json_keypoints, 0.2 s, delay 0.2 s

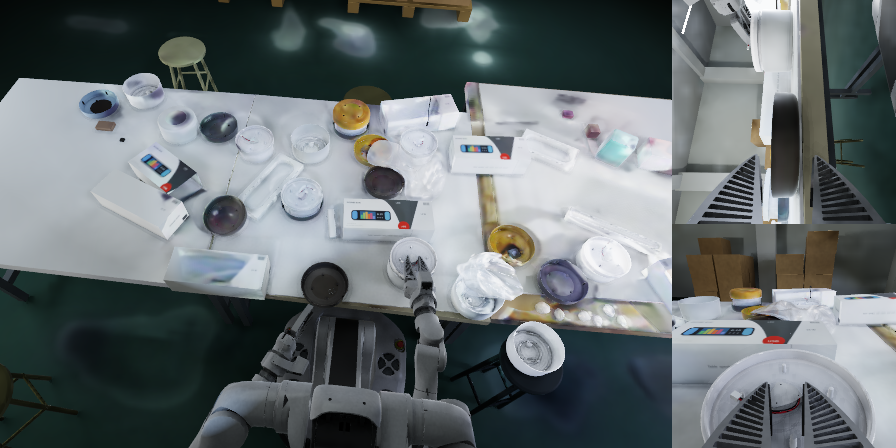R 574 -217 110, 94 8 -34, 9 -100 0, 34. L 376 138 19, 91 -41 0, 0 0 -100, 55. Camera -112 25 1411, 53 3 -85, 10 -99 2
{"right": {"points": [461.7, -227.2, 151.4, 571.6, -190.5, 110.2, 576.4, -244.2, 110.4]}, "left": {"points": [266.1, 187.1, 18.7, 375.6, 137.9, -18.6, 375.6, 137.8, 56.0]}}

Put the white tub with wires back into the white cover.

{"right": {"points": [461.6, -226.1, 144.1, 571.7, -191.8, 102.8, 576.0, -240.8, 102.9]}, "left": {"points": [266.2, 187.1, 18.9, 375.6, 137.9, -18.9, 375.6, 137.7, 56.4]}}
